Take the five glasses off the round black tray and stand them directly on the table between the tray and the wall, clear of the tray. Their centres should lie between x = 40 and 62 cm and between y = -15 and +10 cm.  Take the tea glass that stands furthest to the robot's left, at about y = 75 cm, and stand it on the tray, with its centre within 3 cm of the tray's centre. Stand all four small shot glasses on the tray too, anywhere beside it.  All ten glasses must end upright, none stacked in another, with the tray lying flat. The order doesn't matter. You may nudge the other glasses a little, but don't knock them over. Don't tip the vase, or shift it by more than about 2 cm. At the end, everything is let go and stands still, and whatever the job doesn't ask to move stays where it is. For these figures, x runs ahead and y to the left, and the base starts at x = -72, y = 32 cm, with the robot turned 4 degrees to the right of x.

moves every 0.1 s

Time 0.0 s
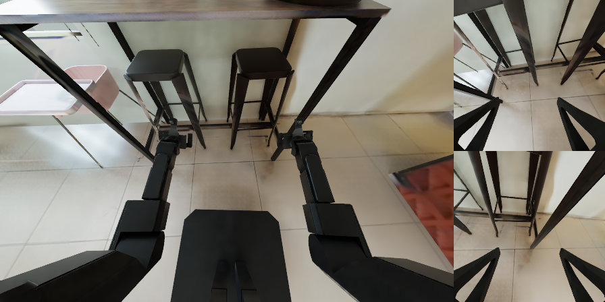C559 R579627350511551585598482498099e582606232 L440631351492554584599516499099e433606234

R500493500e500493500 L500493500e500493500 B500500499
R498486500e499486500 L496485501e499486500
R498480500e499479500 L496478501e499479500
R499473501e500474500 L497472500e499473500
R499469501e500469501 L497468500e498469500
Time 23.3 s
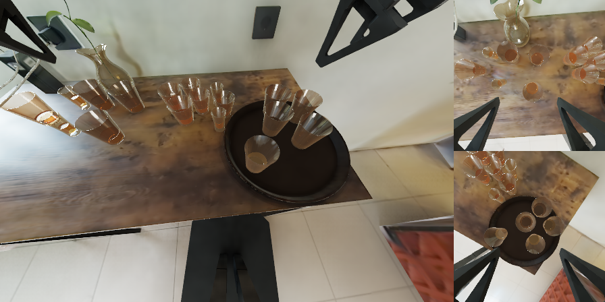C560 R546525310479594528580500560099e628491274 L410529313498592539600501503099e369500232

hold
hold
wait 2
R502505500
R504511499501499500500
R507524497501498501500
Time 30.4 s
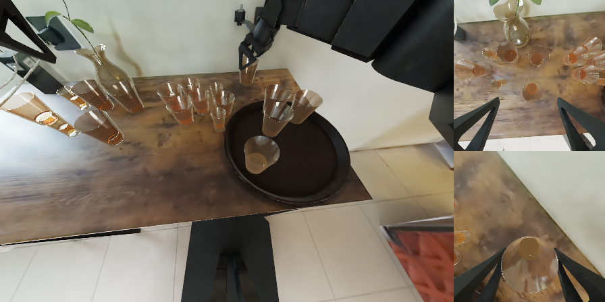C560 R519565384465591524557500582076e581510310 L410529313498592539600501503099e369500232

R500503502
hold
hold
hold
hold
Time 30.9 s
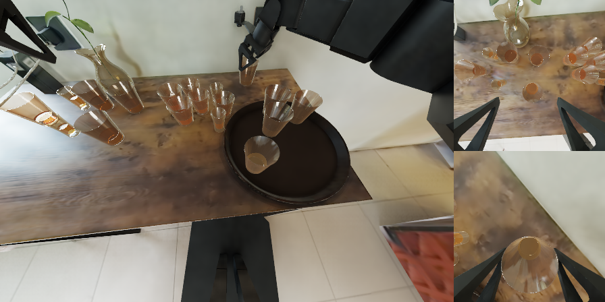C560 R519565384465591524557500582076e580510310 L410529313498592539600501503099e369500232

hold
hold
R500499500500500500524
R500499500500500500524
R500499500500500500522
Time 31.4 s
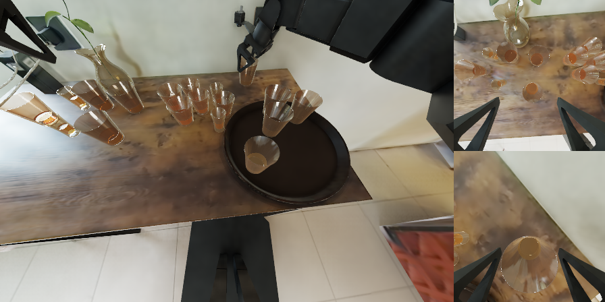C560 R519565384465591524557500582096e580510310 L410529313498592539600501503099e369500232

R500499500500500500505
hold
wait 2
R499487501
R499475503502500501500
R498459505503500502500
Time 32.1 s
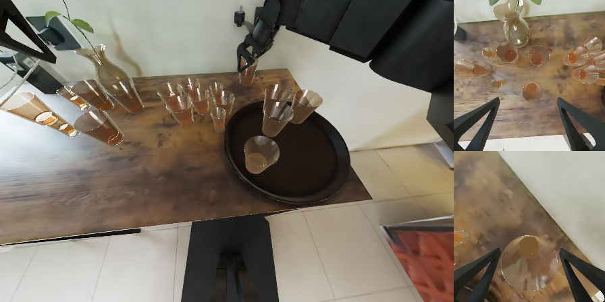C560 R519564384466591523557500582098e580509310 L410529313498592539600501503099e369500232

R498444505504500502500
R499441498504499502500
R499448490502498502500
R499464469502494501500
R499472454502491501500
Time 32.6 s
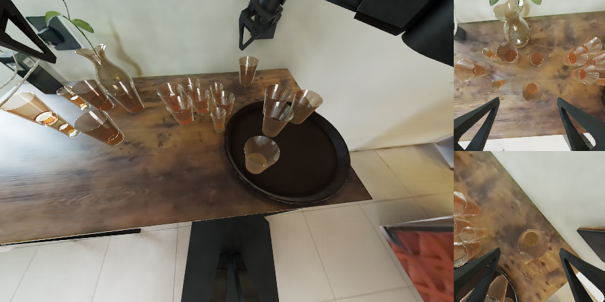C560 R519546379465590524555499584098e586501307 L410529313498592539600501503099e369500232

R497480436502486501500e547497482
R494485429502485501500e544500482
R492490423502484501500
R494496422502484500500
R495495421501484500500
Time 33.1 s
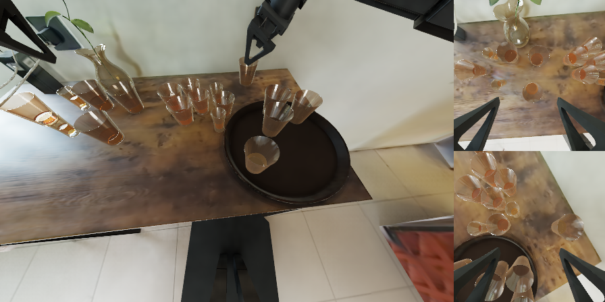C560 R518542348460590518538498593098e604501299 L410529313498592539600501503099e369500232

R496495421501484500500
R497494423502485500500
R498494423502485501500
R498494423502485501500
R499494423502485501500
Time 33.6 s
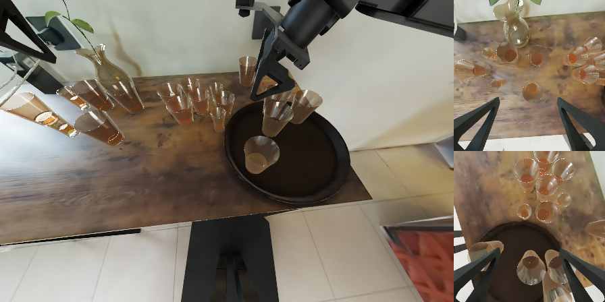C560 R516543314457590509518499598098e614501292 L410529313498592539600501503099e369500232

R500501426502485499500
R502508431501486498500
R504518442499489498500
R506524452498491497500
R506524469498495497500
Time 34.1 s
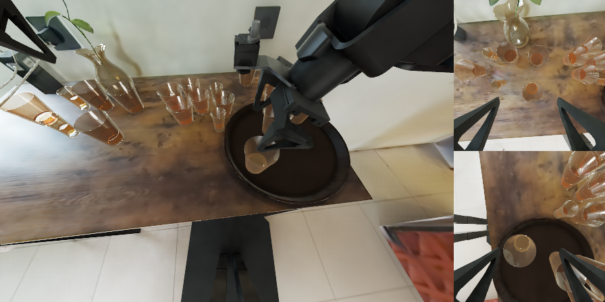C560 R516550290458591502502499600098e615503292 L410529313498592539600501503099e369500232

R504519480498497499500
R502509490
R503504492
R502500494
R502500494
R502499494
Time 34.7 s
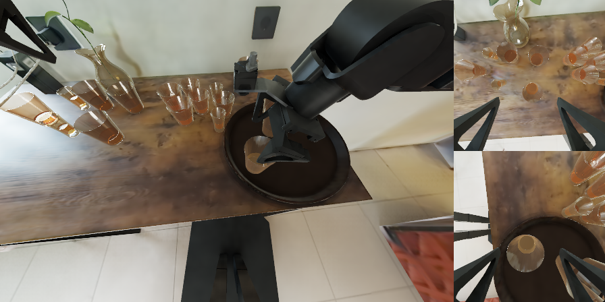C560 R516554287458591500500500600098e615505292 L410529313498592539600501503099e369500232

R502499495
R502499496
R502499498
hold
hold
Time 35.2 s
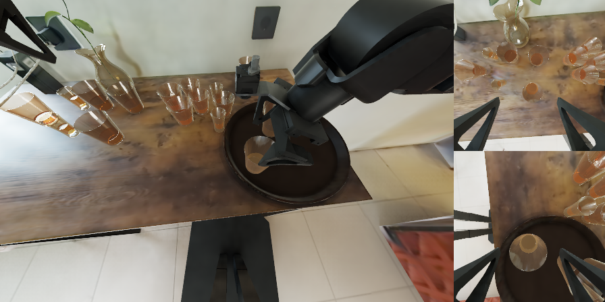C560 R517554286458591500500500600098e615505292 L410529313498592539600501503099e369500232

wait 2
R501504498
R501510496
R502520495
R501527496
R501525498
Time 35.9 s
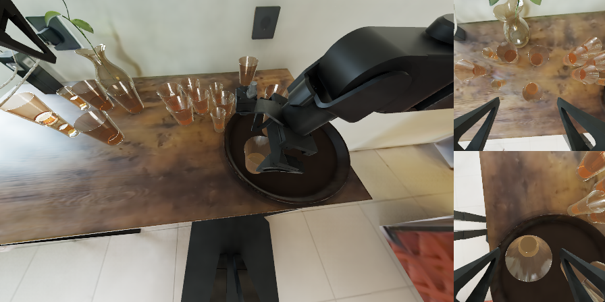C560 R517561285458591501500499600098e615509293 L410529313498592539600501503099e369500232

R501519499
R501509501
R501504501
R500501502
R499501502
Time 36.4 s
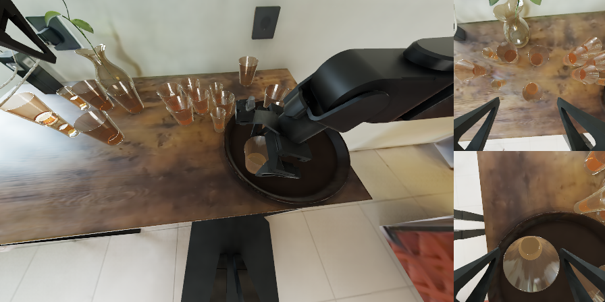C560 R517564285458591500500500600098e615512293 L410529313498592539600501503099e369500232

R499501502500500500460
R499501502500500500460
R500501501500500500460
R500501501500500500460
R500501501500500500460
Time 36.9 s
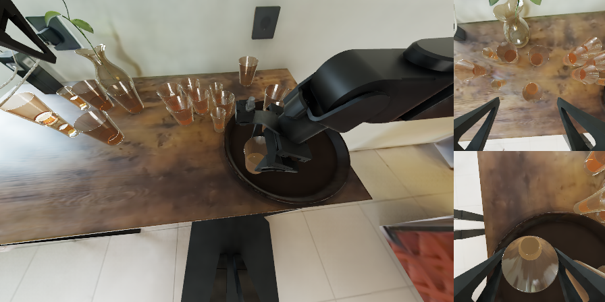C560 R517564285458591500499499600076e615512293 L410529313498592539600501503099e369500232

R500501501500500500460
R497489504501500501490
R494477506503501503490
R494464507504501504490
R495455508506500504490e504481495
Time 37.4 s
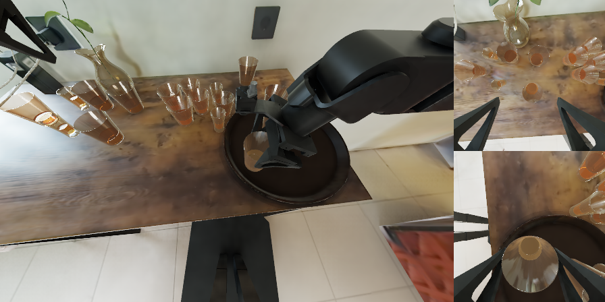C560 R516558285456590501500499600076e616509292 L410529313498592539600501503099e369500232

R497451507506500503490e504478494
R498450505503500502490
R499447518505504501490
R497447531505509502490
R495459546503515502490
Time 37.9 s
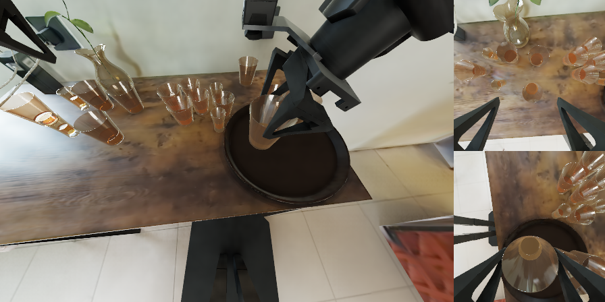C560 R517538291456590505507498600076e616500290 L410529313498592539600501503099e369500232

R494470557502518501490
R493489563500520500490
R493501568500522499490e482488511
R495511567498522498490e479492513
R496511568499522497490
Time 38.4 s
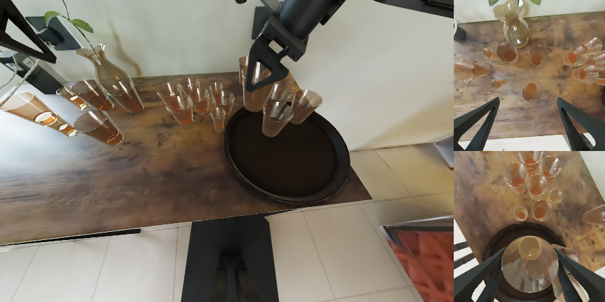C560 R515540321462591517541500591076e610497294 L410529313498592539600501503099e369500232

R494505568500522500490
R493504569500522501490
R494509564500521500490
R495510559500520500490
R496520545500515500490
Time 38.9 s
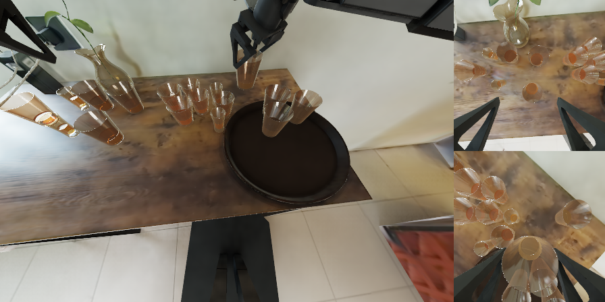C560 R513546350470591529569499572076e598499302 L410529313498592539600501503099e369500232

R497529536501511501490
R499534521499507500490
R499531513499504500490
R498519508
R498514505
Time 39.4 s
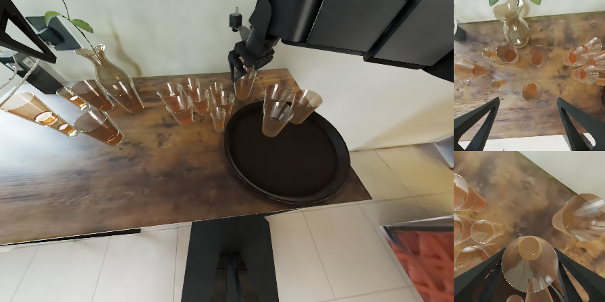C560 R513561358473591531576500565076e593507306 L410529313498592539600501503099e369500232

R498508504
R498507503e498510502
R497504502e498509502
R496502501
R497500501
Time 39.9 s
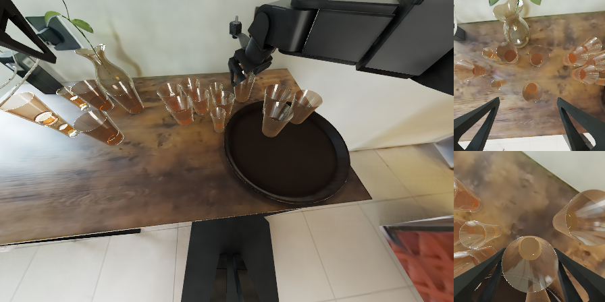C560 R513565359473591532576500565076e593511306 L410529313498592539600501503099e369500232

R497500501
R498500501
R498500501
R498500501
R498500500
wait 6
R499500500500501500524
R499500500500501500524
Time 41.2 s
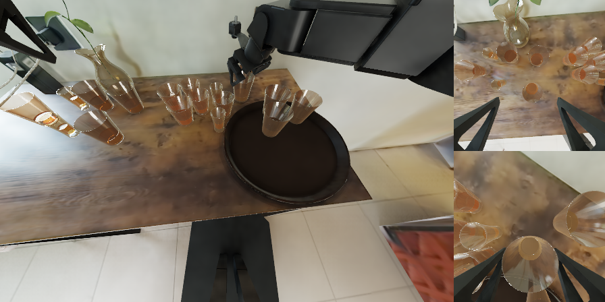C560 R512566359473591532576500565086e593511306 L410529313498592539600501503099e369500232

R499500499500500500522
R502496501501500500505
R502494502
R502494502
R500495501
R499482503 L495502500500502500500
R498470505503500501500 L490505501500504500500
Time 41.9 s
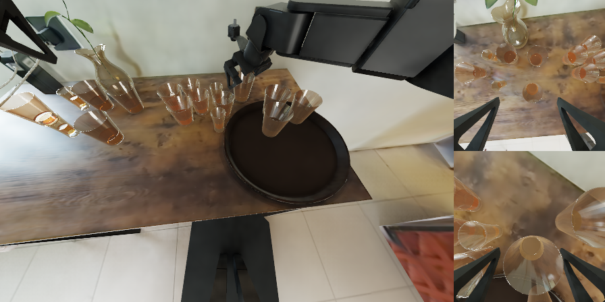C560 R512565359473591532576500565098e593510306 L410529314499592540600502499099e369501231

R498455506504500502500 L477511501500505499495
R498449503503500502500 L468518501499506498495
R502452496502501502500 L456527500498508497489
R506457488501502502500e511482492 L450531501499510497493
R515469470501504501500 L445535501499508497490
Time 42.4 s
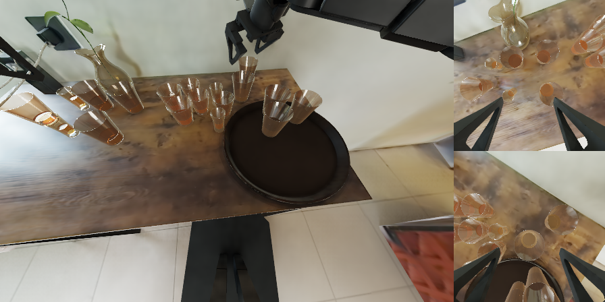C560 R515546357474590535579499561098e596501303 L395538315508591542597503475086e367508222

R520477457502506501500 L446537501498508497494
R525487442502505501500 L456536501498505498493
R526492435501505501500 L464534500498502498500
R526504434500504500500 L479528498
R524511437499503499500 L484522497498498500500
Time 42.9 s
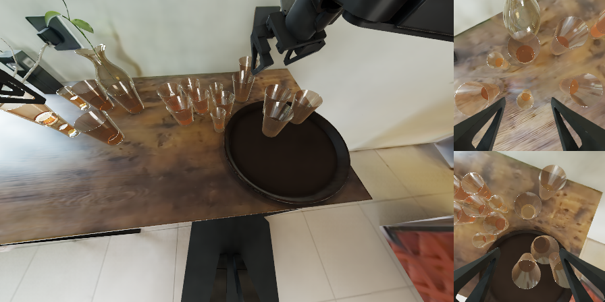C560 R529543333479589540589500545098e609500295 L381552317515590540593500464078e367510219

R520520447498502498500 L492513497
R516526456497501498500 L494508497
R509527471497500498500 L495505497
R504524483 L495504497
R502513492 L495504497
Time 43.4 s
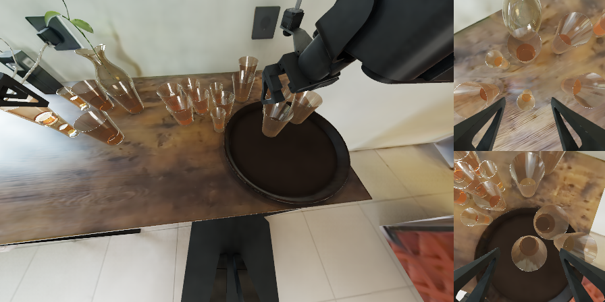C560 R534552319482590539590499543098e613503293 L381553316515590540593500464078e367510219

R502507494 L495504497
R502502496 L496503498
R501502496 L498502499
R501502497
R501502497
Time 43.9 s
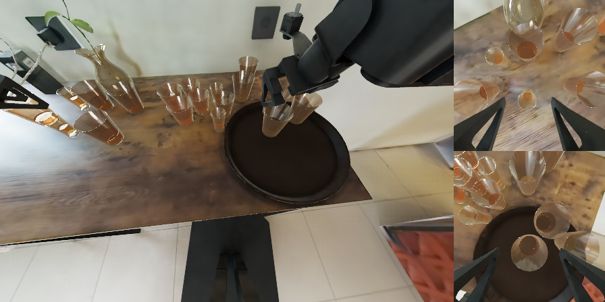C560 R534553319482590539590499543098e613503293 L380554316515591539594500465078e367510219

R501502497
R500502498
hold
hold
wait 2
R500505500500500500496 L499504499
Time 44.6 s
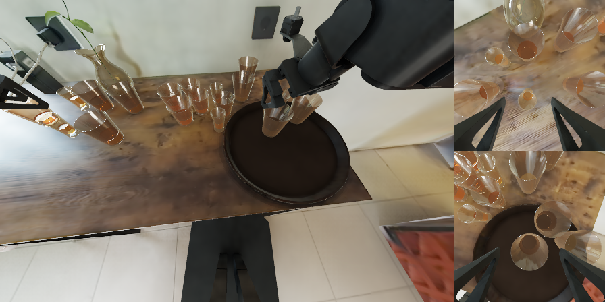C560 R534554318482591539590500543098e614504293 L380555316515591540594500465078e367510219

R501511501 L498508498
R501520500 L498517497
R502525500 L498522497
R501523499 L499526497
R502517499 L500525498
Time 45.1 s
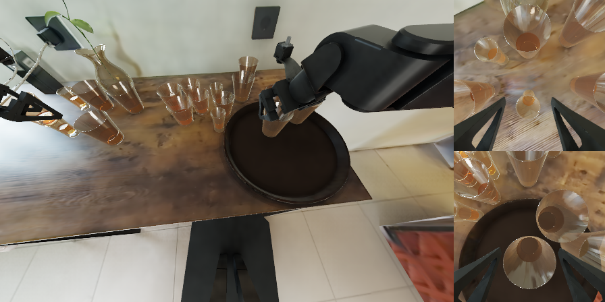C560 R535563318482591538590500543095e613510294 L379564315515590540594500465078e367510219

R501506501 L499519499
R501501501 L499513499
R501498502 L500505501
R501498502 L501501501
R501498502 L502498502
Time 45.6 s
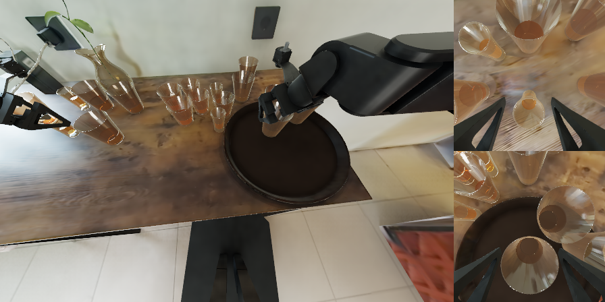C560 R535565318482591538590500543095e613512294 L378569315515591539594500466078e367510220

R501498502 L502498502
R500498502500500500460 L502498502500501500460
R500498502500500500460 L502498502500501500460
R500498501500501500460 L501498501500500500460
R500498501500501500460 L501498501500500500460
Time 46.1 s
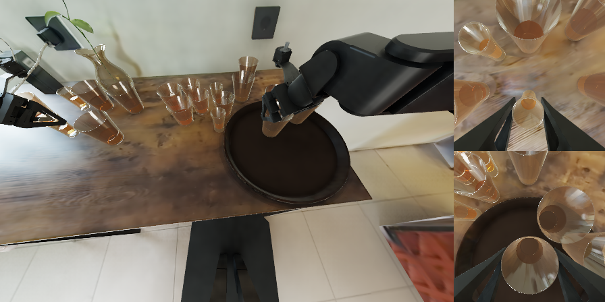C560 R535565318482591538590500543076e613511294 L378569315515591539594500466043e367510220

R499498501500500500460 L501498501500501500460
R499498501500500500460 L501498501500500500460
L501498501500500500460
R499487502502500501490 L500486503501500501490
R498476503504500502490 L499475505503501501490
R497463502505500503490 L500463507505501501490
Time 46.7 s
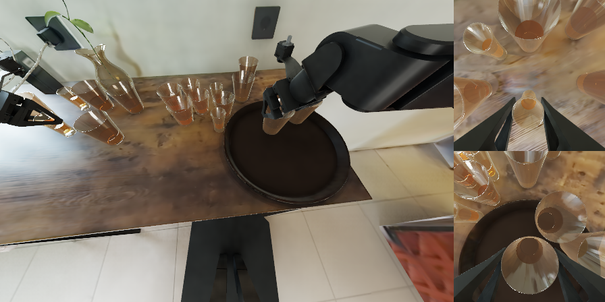C560 R535561319482590539591500542076e614509294 L377566314513592538594501465043e367510219

R497457499504499502490 L500455508505500501490
R498453495503498501490 L503451506504500500490
R499449494503498501490 L507449504504501499490
R499447501504497501490 L519445504505502499490
R500447507503496501490 L531445504504503500490
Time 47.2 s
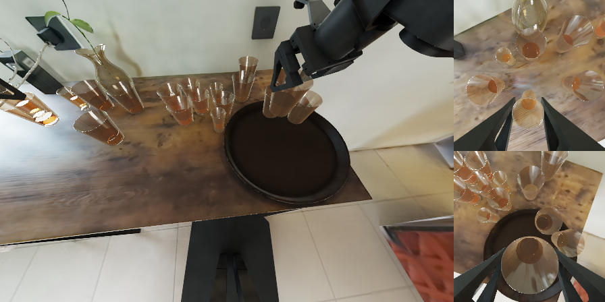C560 R534540317480590539589499546076e615497290 L379546315513591539595501468043e367510218

R503458525502495501490 L552455503504507501490
R504465543503493501490 L565464503504509501490
R508481558500493501490e506490491 L574479499503511501490
R508488566500492501490e500492498 L575486499503511501490
R512500573499493500490 L577493497503511501490
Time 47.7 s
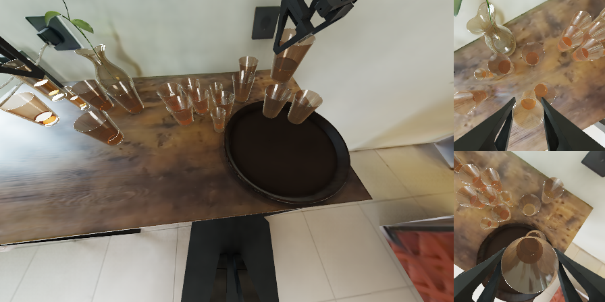C560 R534530337472589535575498566076e617493287 L407536316516590541592501461043e368506226

R510510573498492500490 L576495497503511501490
R507531564496493499490 L577498494501512501490e504490538
R506546554495494499490 L575500494500511502490e506491546
R506552536496497500490 L576506493499511500490
R506551526498500500490 L576506491499512501490
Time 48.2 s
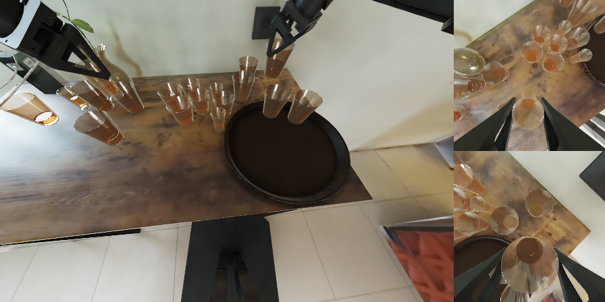C560 R537546362468590528565499576076e610501295 L440536316521590539587500451043e372499247

R503543512 L573510489498511501490
R499537506 L573512489497511501490
R498529501 L571508489498511502490
R499524499 L571502491500510501490
R499518499 L570499492501510500490
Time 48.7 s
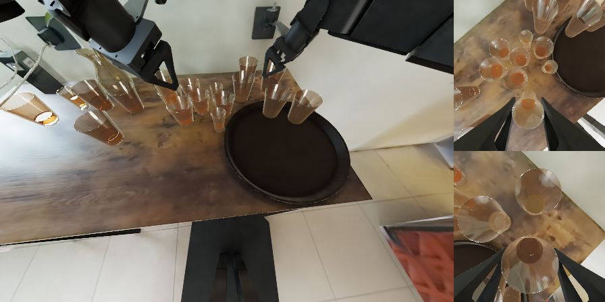C560 R538561364468591528565499576076e609508297 L474540314524591534582500442043e390491278

R499515500 L570500492500511500490
R499511500 L569501492500510500490
R499509500 L568501495500508500490
R498506500 L562511498500506499490e562512544
R498504500 L556520500500505499490e558522538
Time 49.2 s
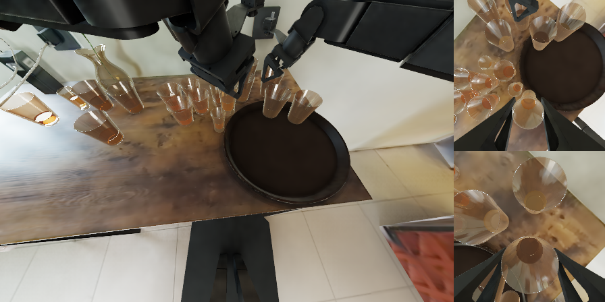C560 R538564364468591528565499576076e609510297 L506544311528591531573501432043e420491302

R498503500 L541534498498504499490
R498503500 L529538499499503500490
R499502499 L514539500
L507535500
L504526500
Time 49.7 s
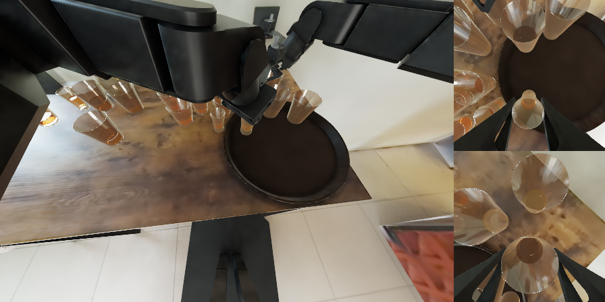C560 R537565364468591527564500577076e609510297 L517561310530591529571500429043e433503310

L502521500
L501514501
L501511500
L501508500
L501507501
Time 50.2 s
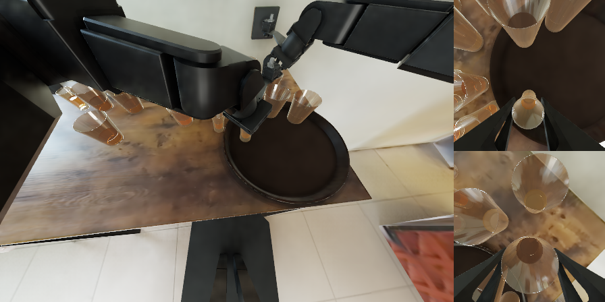C560 R537565364468591527564500577076e609510297 L517568310529591529571500429043e434508311

L501503501
hold
hold
hold
hold
R500500500500499500518 L501499501500501500530
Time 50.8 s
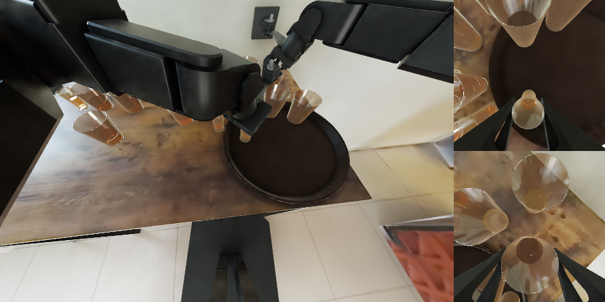C560 R537565364468591527564500577076e609510297 L517569310530591529570500429044e435509312

R500500500500499500518 L500499501500500500530
R500500501500500500517 L499499501500499500528
L500499500500500500509
hold
hold
hold
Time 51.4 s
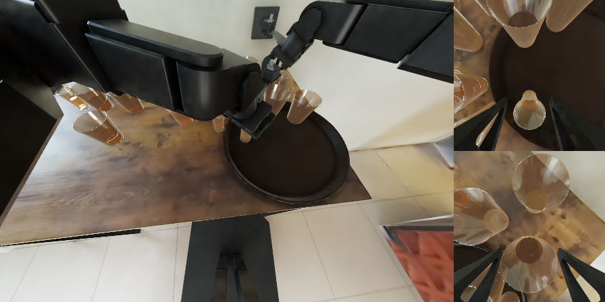C560 R537565364468591527564500577092e609510297 L517569310529591529571500429072e435508311

R499487502501500500500 L502487502501500499500
R498475504502500501500 L504475504502500497500
R498461505503500502500 L505460505503500497500
R498447506504500502500 L503452503503500497500
R499444500504500501500 L497451503503499498500
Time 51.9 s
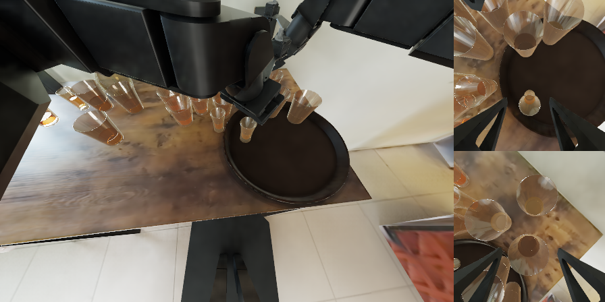C560 R537555365468591528564499577092e610506296 L518556311531590531571500429072e433501310

R500450493503500501500 L491454501501498499500
R500462475e516488486 L475463503501493499500
R499470459 L460471506501487499500e464487483
R498482447502497501506 L443485503499484500500e454495479
R496490442502496501506 L440491502500483499500
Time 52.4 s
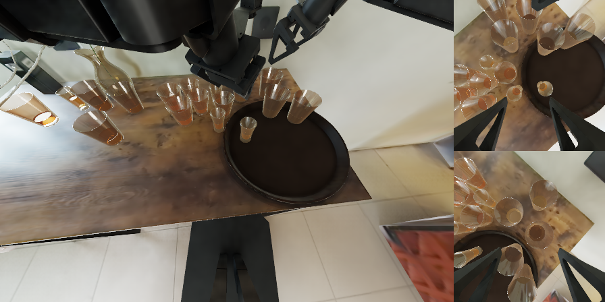C560 R538544352468590530567499575095e616502291 L502544315524590536584500445072e420494303

R495505449501495500505 L432494502499481500500
R497518459500496499500 L432495501499482501500
R499525474498497499500 L431496502499481501496
R501531481496497498500 L431498502498480501500
R502517491 L431500502497480501495
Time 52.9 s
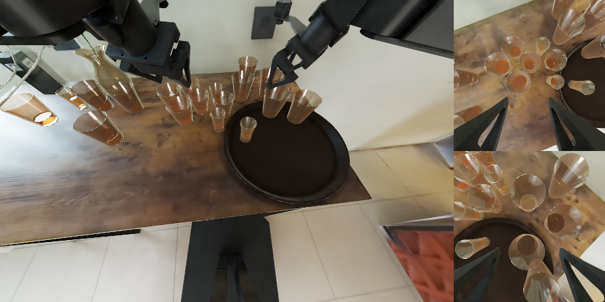C560 R537553339468591527564500577098e621505287 L469543319510591540597499477068e396493286

R501504494 L431499503497479501500
R500498496 L430498505498479500500
R501498496 L429497508498478500500
R501498496 L428497510498477500500
R501498496 L430497511498477499500
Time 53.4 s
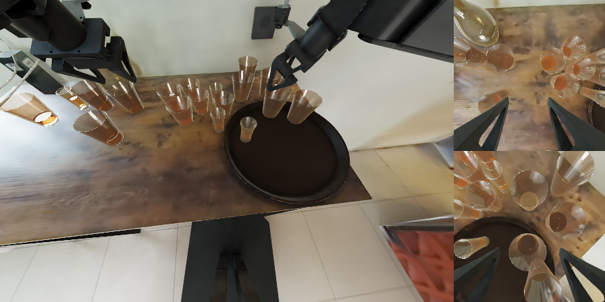C560 R537554339468591527564500577098e621506287 L436543322496593536599501511067e380493265

R500498497 L429497511498477499495
R500498498 L428497510498477499495e487497466
R500498499 L429497511498477498500e490496472
R500498499 L429497510498477497500
R500498500 L428499511498476497500
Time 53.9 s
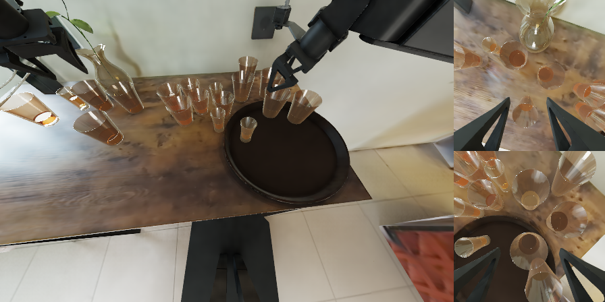C560 R537554338468591527564500577098e621506287 L404543328485595528589501545062e375493253

Re499493499 L427498512499476498500
Re499493499 L432497520499478498500
R502497500 L435497526499480498500
R500496501 L446506528498483497495
R500497501 L458515528497486497495
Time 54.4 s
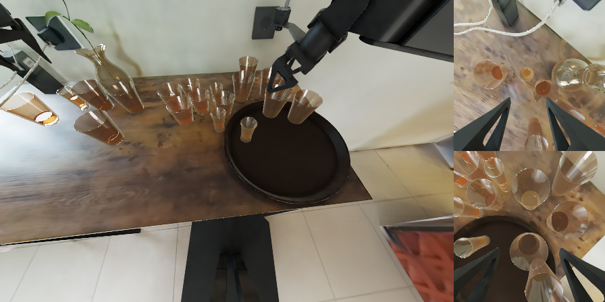C560 R537554338468591527564500577098e621505287 L374545339480596520572501570059e376493256

R499498500 L470523519497490498500
R500498500 L476525512498491498500e507503519
L488522505499495497500e504503510
L492516501
L499509499
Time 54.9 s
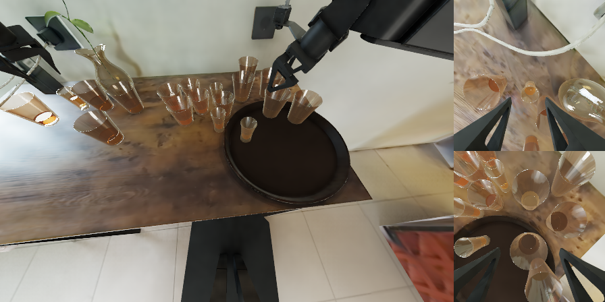C560 R537554338468591527564499577098e621504287 L366555344479596516565501576058e379495263

L501504499
hold
hold
R499505500 L501504500
R498510500 L502508501
R498521499 L502516501
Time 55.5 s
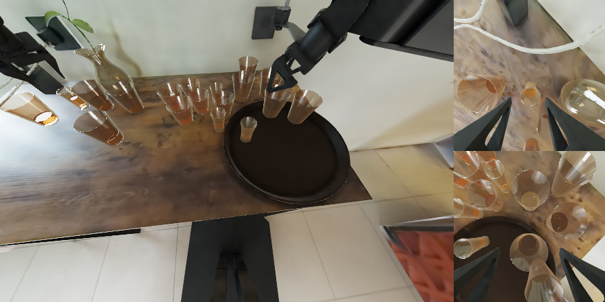C560 R537554338467590528564499577098e621505287 L366558344479597516565502576058e379496264

R499529499 L503521501
R499532496 L503525500
R500527497 L502524500
R499514499 L502518500
R499509499 L501512500
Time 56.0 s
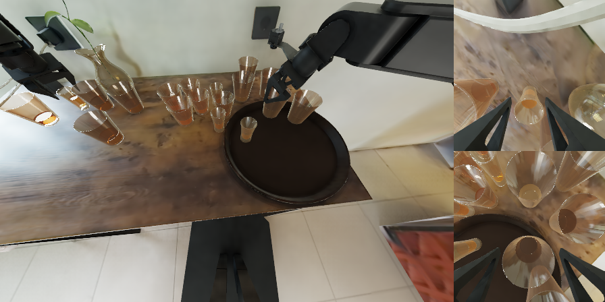C560 R537563338468590528564499577098e621508288 L367569344479597516565502576058e379501266

R499507499 L502505500
R500506499 L501502500
R499506499
R500505500
R500502501500501500460 L502500500500499499460
